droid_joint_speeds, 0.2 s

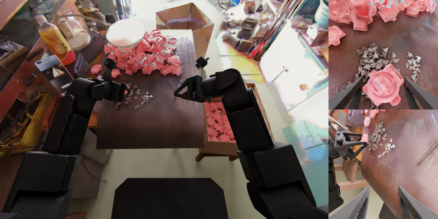R joints -15 8 15 -98 -59 -9 81, 522 -32 502, 17 79 -59, 30 -61 -73, 45. L joints 12 -17 -6 92 29 -14 -63, 586 201 449, 57 -33 -75, -39 -92 11, 64. Torso joints 119. Base. Camera 218 25 921, 50 0 -86, 0 -100 0

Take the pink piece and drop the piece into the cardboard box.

[-0.21, -0.05, 0.21, 0.47, -0.77, -0.01, -0.29, 0.55, -0.04, -0.39, -0.19, 0.02, 0.49, -0.99, 0.31, 0.70, 0.000, 0.000, 0.000, 0.00]
